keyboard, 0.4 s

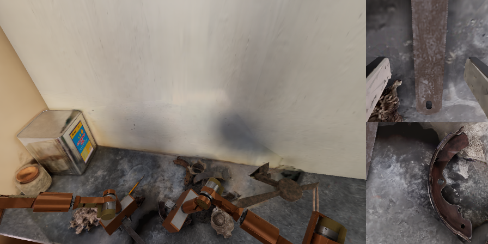R -54 800 341, -43 87 25, 51 0 86, 84. L -283 931 346, 1 100 0, -63 0 -78, 48. Base. Camera 963, 0 63 77, 100 0 0

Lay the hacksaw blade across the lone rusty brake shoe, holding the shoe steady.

R> a2 f6 w5 L> a2 f7 s1 x1
